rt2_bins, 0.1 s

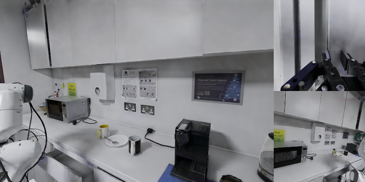R 256 399 -77, 83 -23 -51, -53 -2 -85, 26. Camera -100 -776 551, 80 58 -13, 58 -81 -2

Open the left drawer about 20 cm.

0 120 128 128 128 128 128 255
